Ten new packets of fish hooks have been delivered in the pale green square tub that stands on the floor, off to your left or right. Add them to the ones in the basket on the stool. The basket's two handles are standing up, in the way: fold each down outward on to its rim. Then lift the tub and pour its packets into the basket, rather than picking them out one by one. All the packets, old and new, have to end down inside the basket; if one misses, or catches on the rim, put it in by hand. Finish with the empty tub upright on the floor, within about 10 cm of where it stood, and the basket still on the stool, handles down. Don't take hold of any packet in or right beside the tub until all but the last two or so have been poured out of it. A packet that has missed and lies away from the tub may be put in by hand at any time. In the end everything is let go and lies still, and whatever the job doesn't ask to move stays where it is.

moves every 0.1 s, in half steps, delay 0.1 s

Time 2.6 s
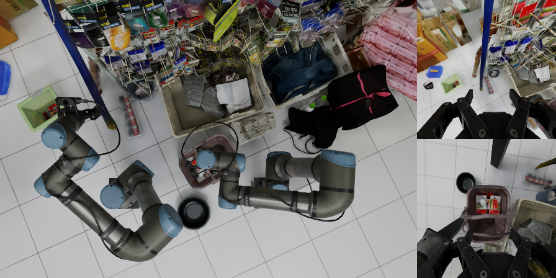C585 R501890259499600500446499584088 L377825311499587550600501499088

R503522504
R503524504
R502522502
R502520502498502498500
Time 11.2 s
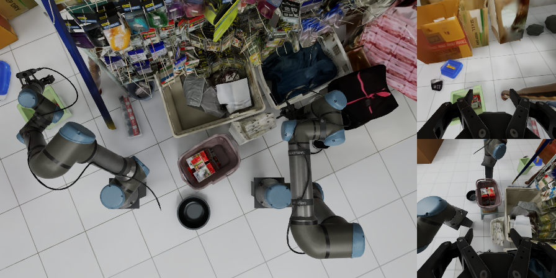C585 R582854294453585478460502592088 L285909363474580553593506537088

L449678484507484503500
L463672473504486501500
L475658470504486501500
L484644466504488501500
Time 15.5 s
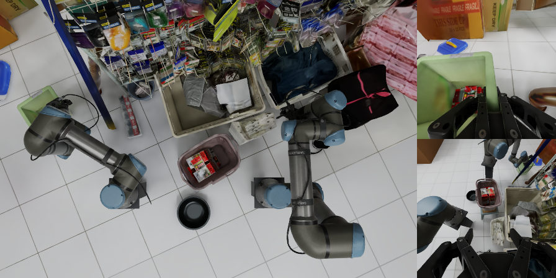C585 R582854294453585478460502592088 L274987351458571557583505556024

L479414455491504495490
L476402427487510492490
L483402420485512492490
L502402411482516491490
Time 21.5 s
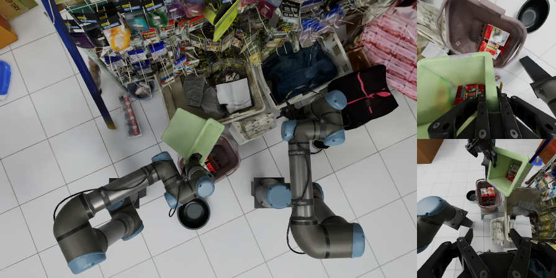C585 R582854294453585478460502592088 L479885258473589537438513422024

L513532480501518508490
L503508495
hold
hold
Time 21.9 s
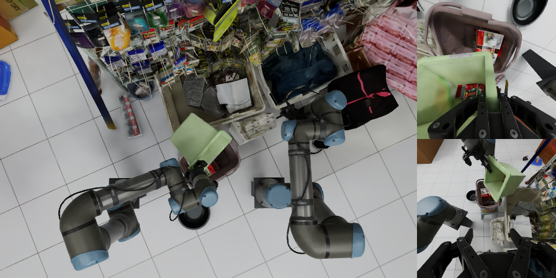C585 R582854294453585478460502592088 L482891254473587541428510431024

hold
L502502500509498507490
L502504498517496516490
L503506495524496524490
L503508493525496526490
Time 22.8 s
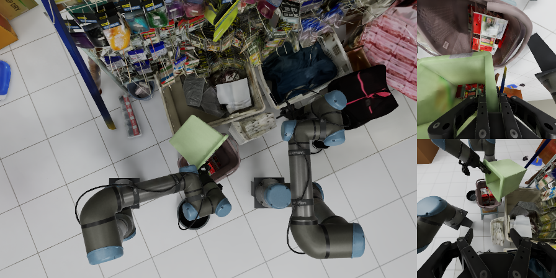C585 R582854294453585478460502592088 L482893253453567557429509430024

L505494495517496518490
L507496493517496518490
L509498491515496516490
L511500490515498518490
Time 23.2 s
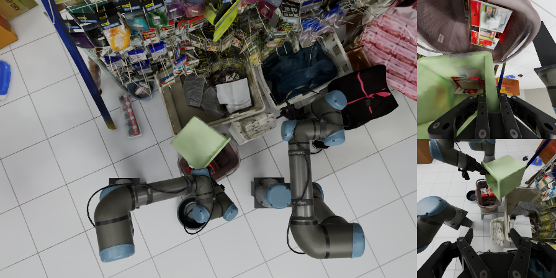C585 R582854294453585478460502592088 L483892252444554563430509430023

L511500490515496518490
L511500490517498518490
L511500490515496516490
L511500490515498516490
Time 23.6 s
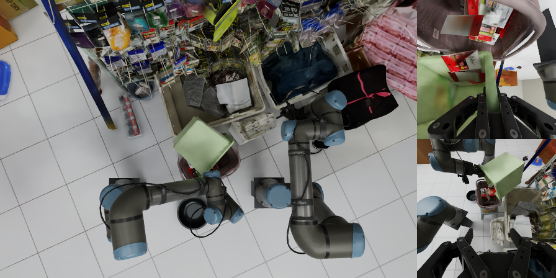C585 R582854294453585478460502592088 L485892250438542566430508429023

L509500492510498511490
L507502493510498511490
L507502493510498511490
L507502493510498513490
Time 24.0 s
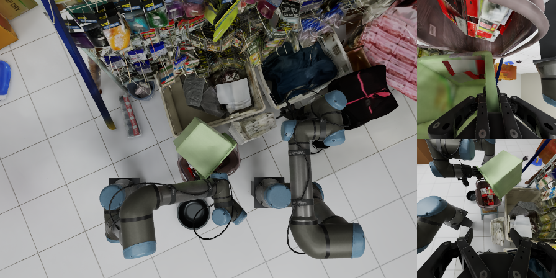C585 R582854294453585478460502592088 L487892249434532568430508429023

L507500495510498511490
L505498495508498509490
L505496495508498509490
L503494495507498507490
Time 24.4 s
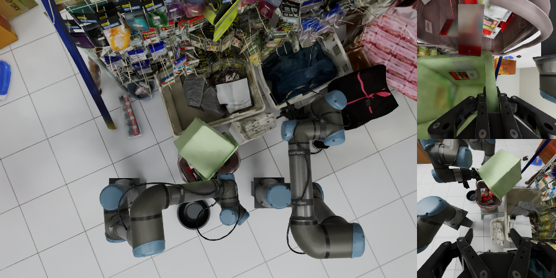C585 R582854294453585478460502592088 L488892248431523569431507428023

L504496497505498505490
L505494495508498509490
L509492491510498515490
L511490490515498516490
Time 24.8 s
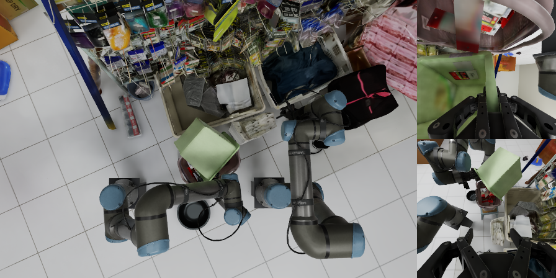C585 R582854294453585478460502592087 L489891247429517569431507428023

L509492491512498514490
L505494495508498509490
L502498498
hold
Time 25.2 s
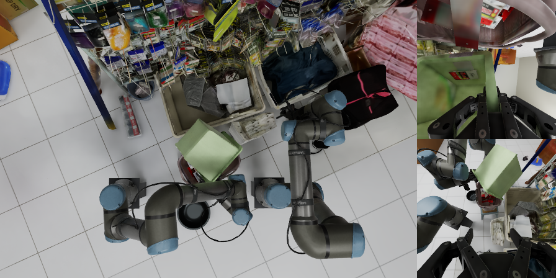C585 R582854294453585478460502592087 L491890246428507569431506428023

hold
hold
L504502501503504506490
L511504504506508509490
L515504506506510511490
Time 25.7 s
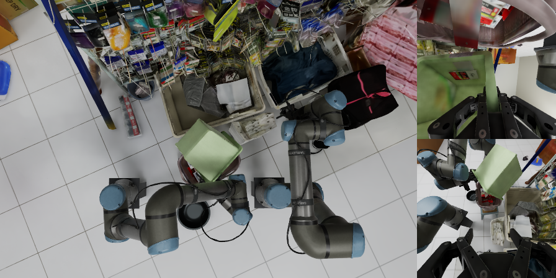C585 R582854294453585478460502592087 L491890246429505570430506428023

L515504506506510509490
L513504504504510510490
L513504504504510510490
L513502504504508510490
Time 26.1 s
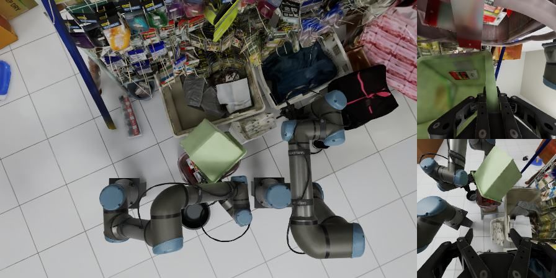C585 R582854294453585478460502592087 L493891247433498574426503433023

L511502504505506507490
L509502503503506508490
L509502503503506506490
L509502503503506506490
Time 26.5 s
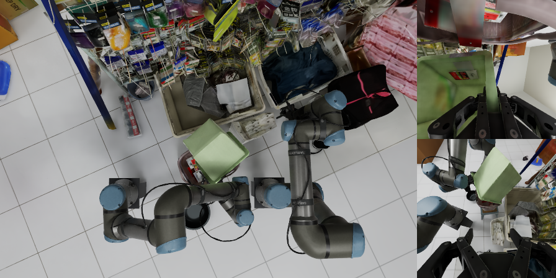C585 R582854294453585478460502592087 L495891248436493577423501436023

L509502503503504506490
L506502501503504506490
L506500501503504504490
L506500501503504504490
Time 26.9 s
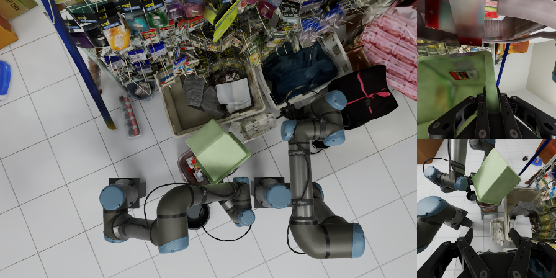C585 R582854294453585478460502592087 L496892248439489578421499438023

L506502501
L504502501501502504490
L504502501501504504490
L506500501503504504490
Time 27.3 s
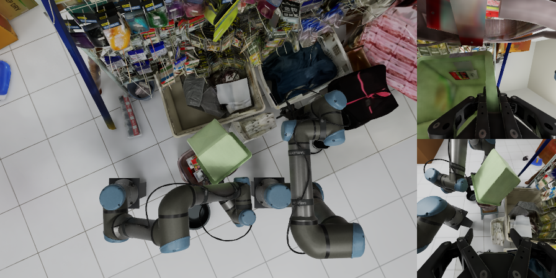C585 R582854294453585478460502592087 L497892249440487579420498440023

L506502501503504504490
L506502501503504504490
L505502503501504506490
L506500501503504504490
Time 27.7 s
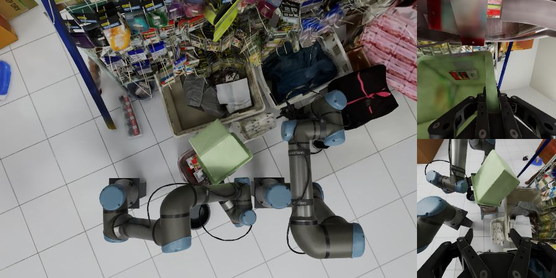C585 R582854294453585478460502592087 L498892249443485581419497442023

L504500501
hold
hold
hold
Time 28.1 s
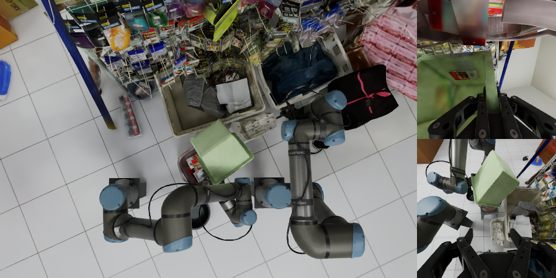C585 R582854294453585478460502592087 L499892249444483581418497443023

hold
L500482502487498492490
L500462502473498484490
L493454507464496477490
L485464510464496475490
L482478515464496475490
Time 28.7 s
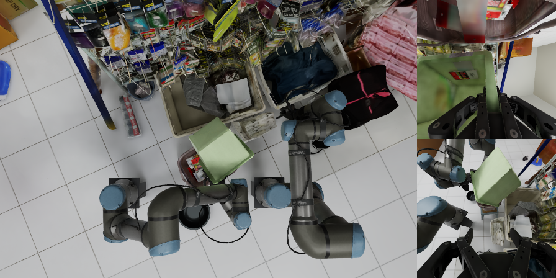C585 R582854294453585478460502592087 L498887250442502581419495442023

L482480515463496473490
L484486515465496473490
L482488515465494473490
L482490515465494473490
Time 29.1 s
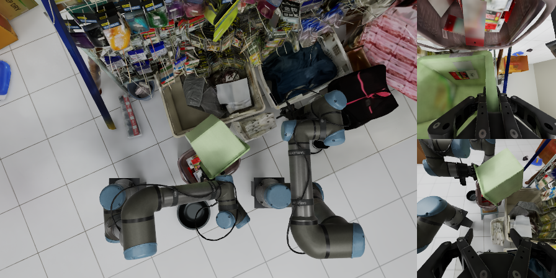C585 R582854294453585478460502592087 L495884253443530576419496441023

L482490515465494473490
L484490513467496471490
L484490513467496471490
L484488513467496471490
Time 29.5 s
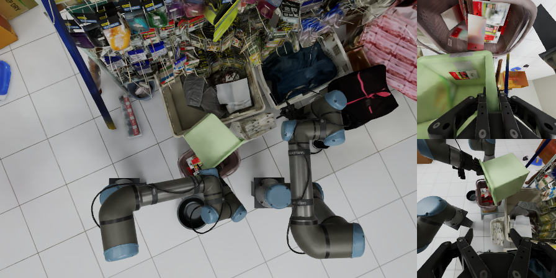C585 R582854294453585478460502592087 L493883255448555565421496439023

L484488513467496471490
L484486513467496471490
L484486513467496471490
L484486513469496471490
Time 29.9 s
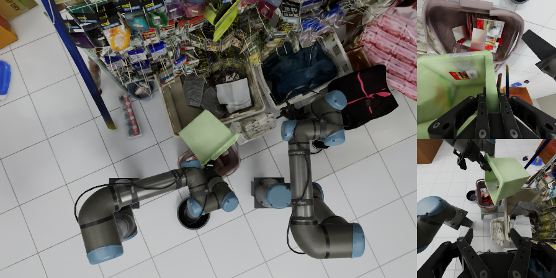C585 R582854294453585478460502592087 L490880258459577549422498438023

L486488512469496471490
L486486512469496469490
L486486512469496469490
L485486510471496468490
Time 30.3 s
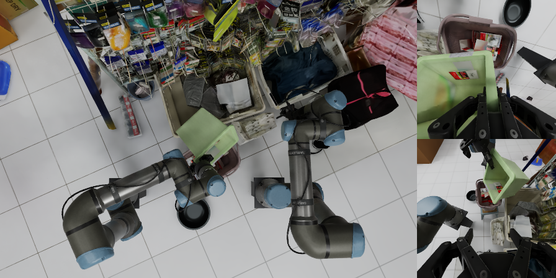C585 R582854294453585478460502592087 L487878260474591531423500436023

L485486510471496468490
L486484512471496468490
L486484512469498469490
L491490508480500479490
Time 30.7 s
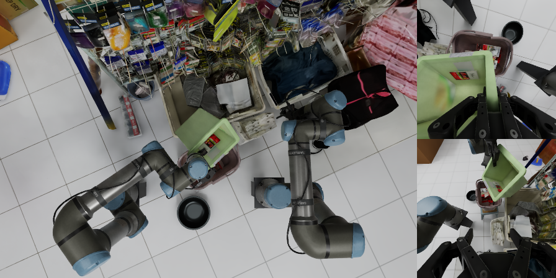C585 R582854294453585478460502592087 L485876262492599512425502434023

L494496501492500491490
hold
hold
hold
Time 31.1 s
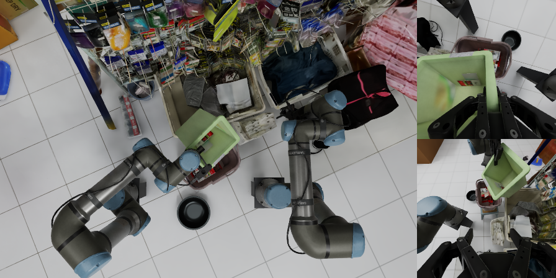C585 R582854294453585478460502592087 L484875262499600506425503434023

hold
L506506497512500510490
L511510492522500523490
L515514490529500532490
L515512490530500534490
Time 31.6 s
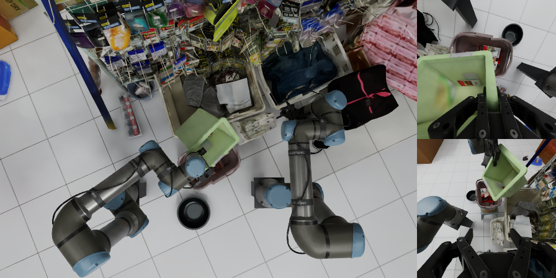C585 R582854294453585478460502592087 L485876262490598515425502434023

L514514488532500533490
L514512488532500533490
L515512490531500531490
L515512490529502532490
